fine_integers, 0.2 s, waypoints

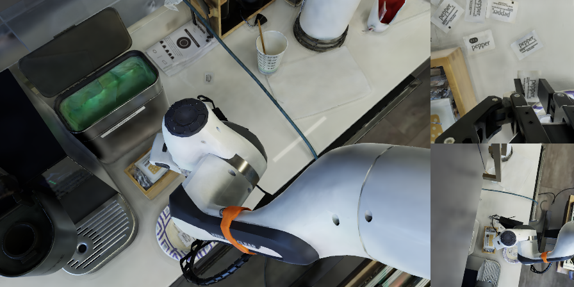R 517 128 68, -4 0 -100, -100 5 4, 24. Camera 335 209 837, 30 -20 -93, -59 -80 -2
51737,12849,6816,21466,-22554,-436,2380

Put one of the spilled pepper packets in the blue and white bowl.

47113,19095,6574,19880,-24286,-26,0
